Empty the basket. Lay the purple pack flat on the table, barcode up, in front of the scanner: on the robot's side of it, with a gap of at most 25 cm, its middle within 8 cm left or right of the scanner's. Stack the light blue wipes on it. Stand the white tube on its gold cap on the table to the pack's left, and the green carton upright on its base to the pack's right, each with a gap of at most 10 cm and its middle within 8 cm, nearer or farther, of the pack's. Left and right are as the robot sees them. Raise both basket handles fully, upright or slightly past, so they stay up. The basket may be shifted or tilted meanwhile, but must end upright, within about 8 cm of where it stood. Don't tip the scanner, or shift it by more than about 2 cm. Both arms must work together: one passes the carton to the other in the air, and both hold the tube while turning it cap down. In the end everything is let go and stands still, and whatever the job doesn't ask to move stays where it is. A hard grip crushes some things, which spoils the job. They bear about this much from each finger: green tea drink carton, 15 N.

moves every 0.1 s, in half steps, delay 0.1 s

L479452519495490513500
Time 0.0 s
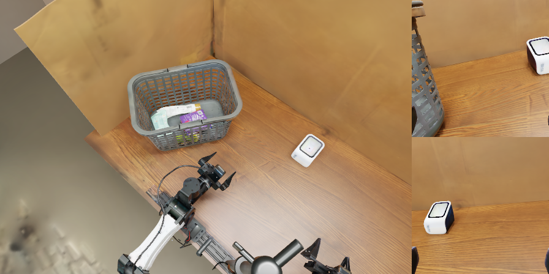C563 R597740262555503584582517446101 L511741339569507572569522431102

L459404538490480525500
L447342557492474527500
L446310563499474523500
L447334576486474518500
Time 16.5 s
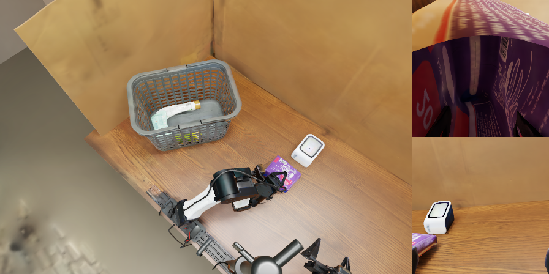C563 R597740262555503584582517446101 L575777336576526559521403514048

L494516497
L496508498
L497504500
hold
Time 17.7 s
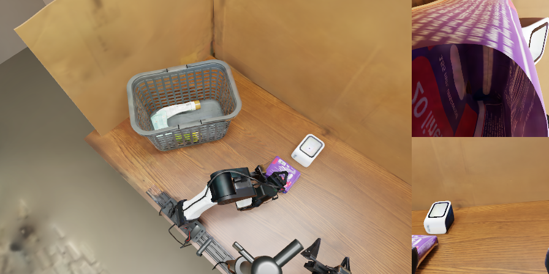C563 R597740262555503584582517446101 L576779337569540560534409522080

L485502487472504523511
L471500475475504520509
L463502469478504515500
L456492464484504509500
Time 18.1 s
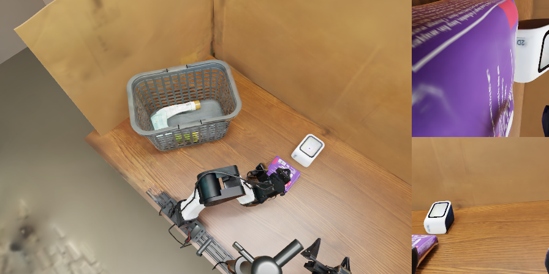C563 R597740262555503584582517446101 L573779335563555555544416532094

L449482462487504507500
L451452464495508507500
L459422473503512506500
L461386493515520511500
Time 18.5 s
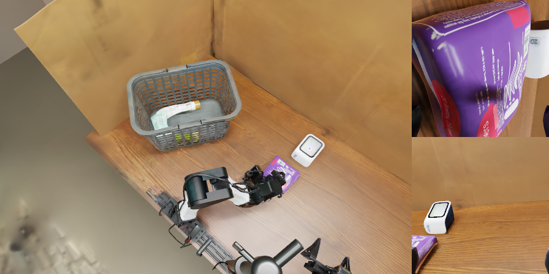C563 R597740262555503584582517446101 L565774330560561552551421534094

L459368508525526518500
L456352529536534527500
L458336549543540532500
L445340561547542536500
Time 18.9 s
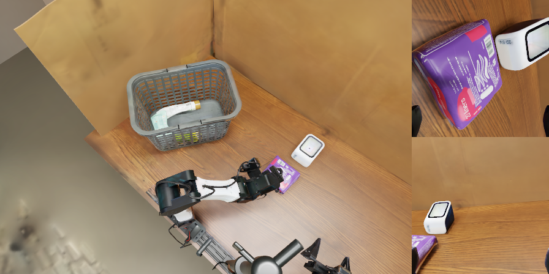C563 R597740262555503584582517446101 L556754333555565552568428518094

L435348562546542539500
L422360563545538543500
L418364564542536543500
L411370565539530543500
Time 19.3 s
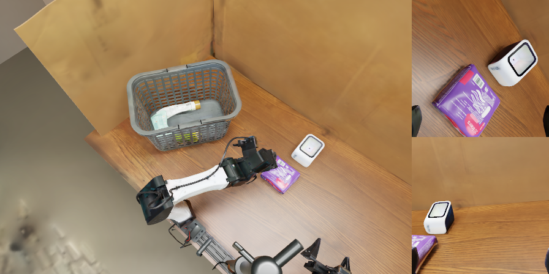C563 R597740262555503584582517446101 L543733345547567557584446494094

L404376567536526543500
L397386568532520541500
L389392569529514541500
L384408569521508538500
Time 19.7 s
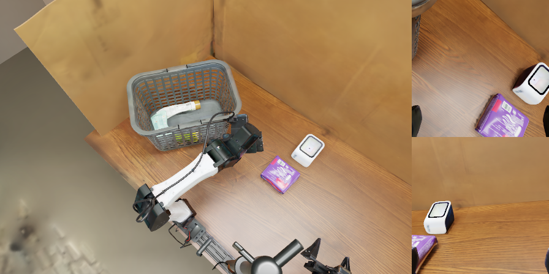C563 R597740262555503584582517446101 L529718357536568564593466485094

L381424571515502537500
L379454575503494536500
L378478577494488532500
L376504578485482525500
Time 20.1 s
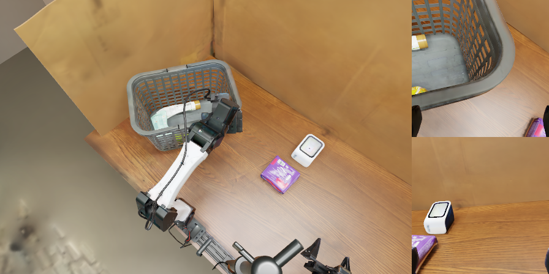C563 R597740262555503584582517446101 L504706373514570570599487493094

L375518574479480519500
L378536568474480513500
L381548563471480507500
L384564554469484504500
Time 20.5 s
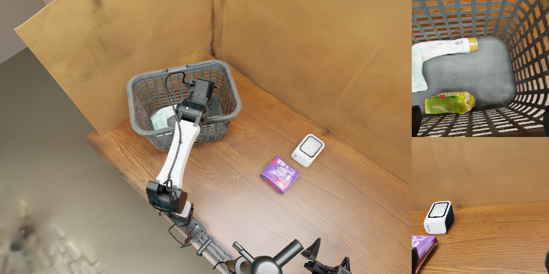C563 R597740262555503584582517446101 L482712387495580560599497512094

L386574547467486500500
L392586534466490499500
L396594525465492497500
L400602513463496496500
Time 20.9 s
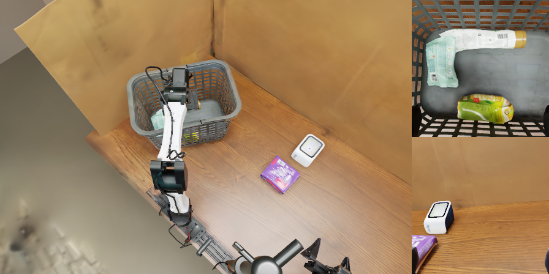C563 R597740262555503584582517446101 L461728395486590542597504524094

L403608507465498494500
L417600498468502494500
L429590494472504493500
L452564492479506492500
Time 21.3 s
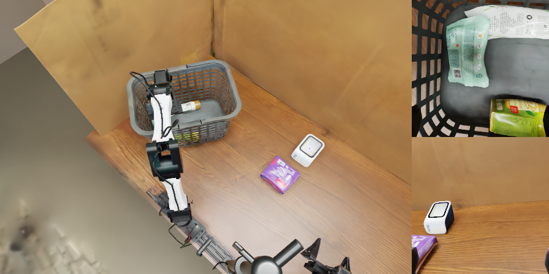C563 R597740262555503584582517446101 L445746396485596522596508527094

L466546493486504491500
L485520495493504493500
L494504497499504493500
L499496499500504494500
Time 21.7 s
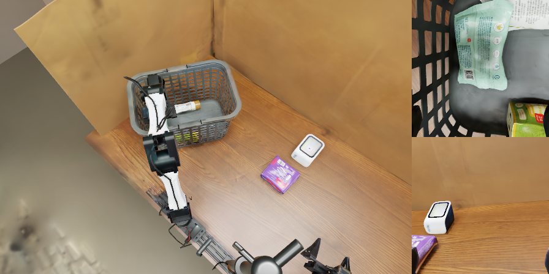C563 R597740262555503584582517446101 L441752395486598516596509526094

L499496499500502494500
L499496499502502493500
L499496499502500493500
L499496499
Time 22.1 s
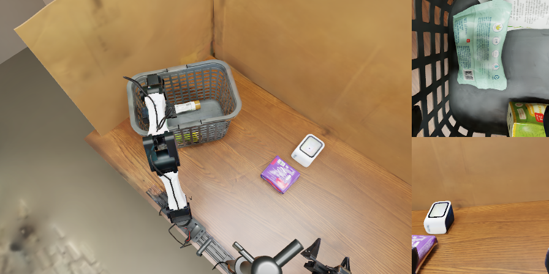C563 R597740262555503584582517446101 L441752395488598516596508525094

L501496499
hold
hold
hold
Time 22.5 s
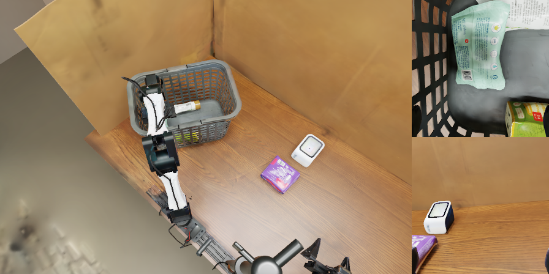C563 R597740262555503584582517446101 L441752395490598517597506525094

hold
hold
L487532512499500501500
L478564526497500503500
L472594534494500503500
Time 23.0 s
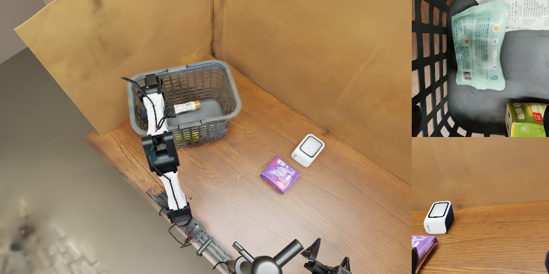C563 R597740262555503584582517446101 L439754398489598519596506526094

L473610527487500501500
L479602519489500502500
L477592513491498502500
L479578503493498504500
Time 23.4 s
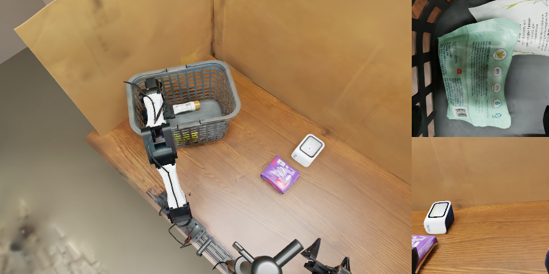C563 R597740262555503584582517446101 L437769404491598517597505525094

L482576492493498504500
L482572484490498504500
L484568479490498504500
L484558479490498504500
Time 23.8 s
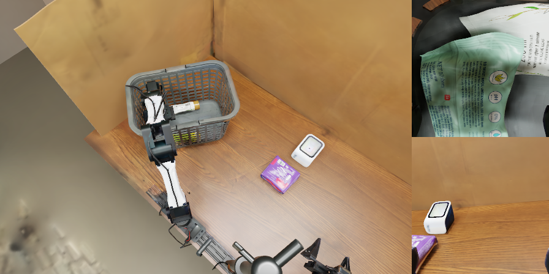C563 R597740262555503584582517446101 L437776406491598518597504524094

L483550478490496504500
L484540479491496505500
L485536478491496505500
L484534477490496507495
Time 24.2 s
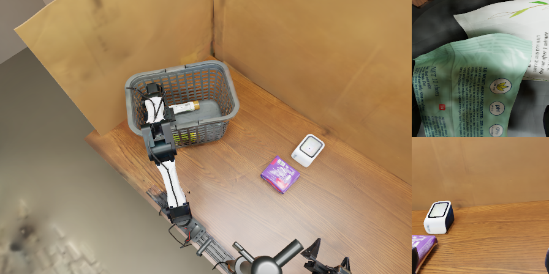C563 R597740262555503584582517446101 L437778406491598518597504524094

L485532478490496507495
L487532480491496505494
L490532480490498504494
L489526483493498504494
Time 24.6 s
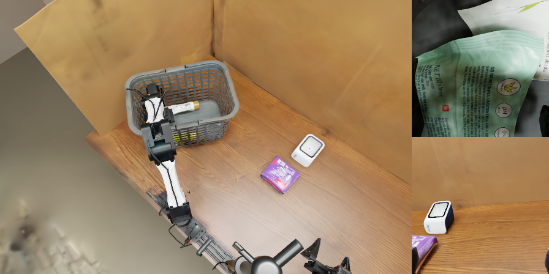C563 R597740262555503584582517446101 L436780404490598515597506525085

L493514490496498504494
L493510490496498504494
L493510490496498504494
L493510490496498504494
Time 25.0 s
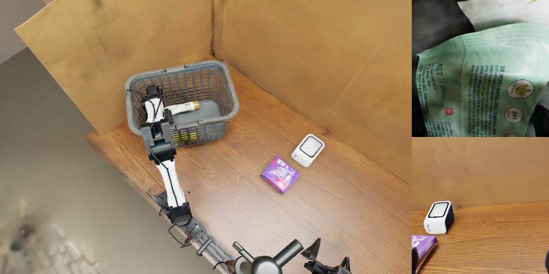C563 R597740262555503584582517446101 L436781404491598515597505525077

L492510488496498504494
L492510488496498504494
L492510488496498504494
L492510488496498504494
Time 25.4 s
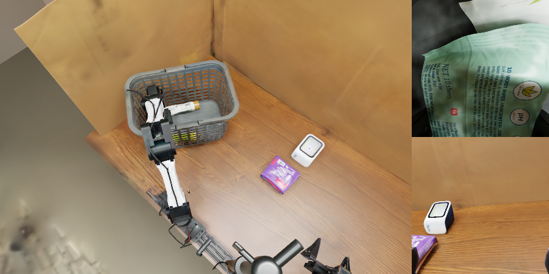C563 R597740262555503584582517446101 L436781404491598515597505525072

L492510488496498504495
L492510488496498504495
L499486490496498504507
L506462492496498504500
L509446495
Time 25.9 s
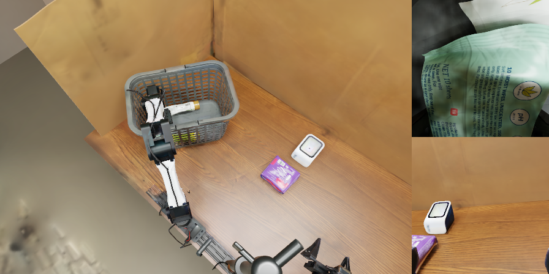C563 R597740262555503584582517446101 L436781403490599513597507525071

L512432508
L512430525510500502500
L511428533514500501500
L514440530514500501500
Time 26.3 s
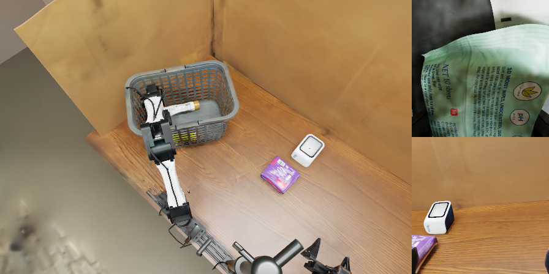C563 R597740262555503584582517446101 L435777400489599507596509526071

L514450528514502501500
L514454525514502501500
L517456525513502499500
L517456525513502499500
L517456525513502499500
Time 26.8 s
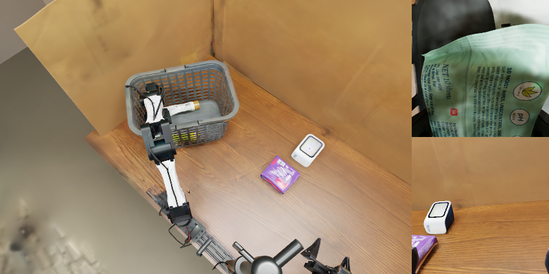C563 R597740262555503584582517446101 L435776401488599507596509526071

L515458522513502499500
L511466515510500499500
L507472510509500498500
L504478507506500497500
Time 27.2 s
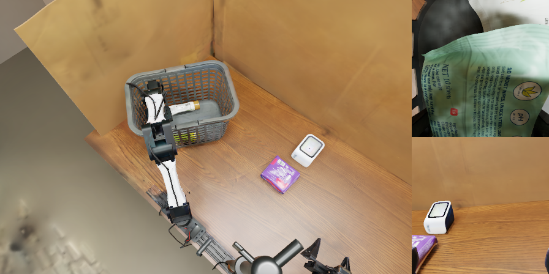C563 R597740262555503584582517446101 L436772403488599511596509526071

L504490502
hold
hold
hold
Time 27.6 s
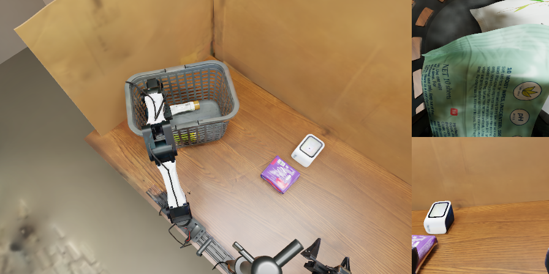C563 R597740262555503584582517446101 L437771404488598513596508526071

hold
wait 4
L519450494506500503500
L537398490511500503500
L557356491518502505500
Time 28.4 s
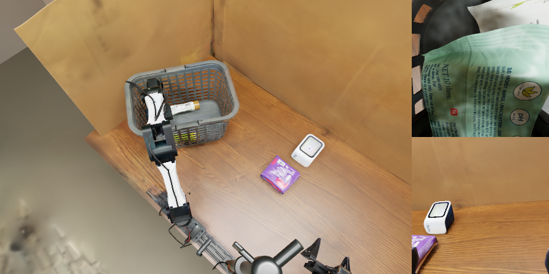C563 R597740262555503584582517446101 L440766401489599512596508525071

L562338503527502505500
L568342506531502501500
L571356503530502500500
L579366501530504497500
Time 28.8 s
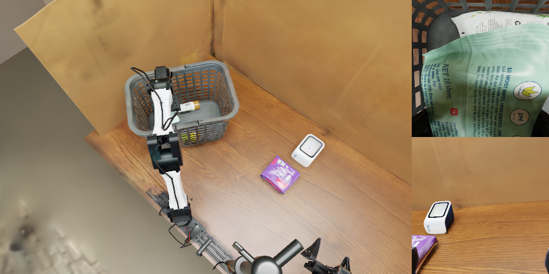C563 R597740262555503584582517446101 L452739401489595528597505522071

L588372498530506494500
L597376493530510491500
L602380487530514489500
L611392477527518488500
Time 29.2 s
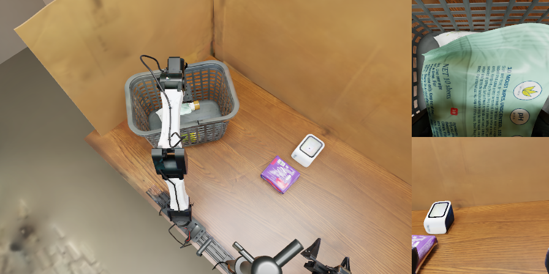C563 R597740262555503584582517446101 L469717399494590544599499515071

L617404468523524487500
L625426456516530488500
L631442448510534491500
L634468437502538493500
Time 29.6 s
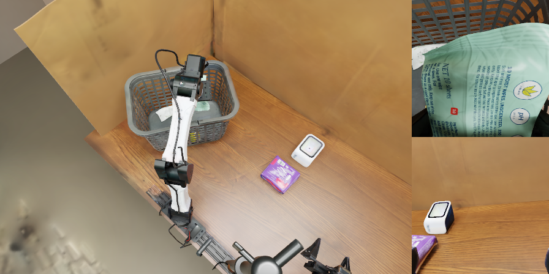C563 R597740262555503584582517446101 L490703391508584553600492497071

L636484432496542496500
L632508428490542498500
L633522429487544501500
L629544428483544505500
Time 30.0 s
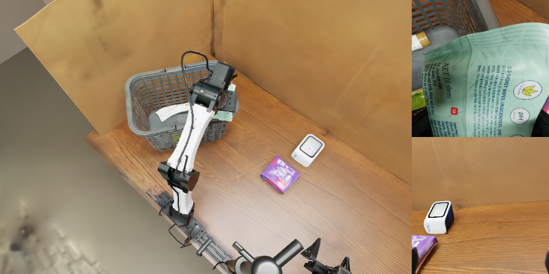C563 R597740262555503584582517446101 L514701378523585547595490472071

L626562428478542509500
L625588432475540514500
L623614436472538520500
L621636443472534526500
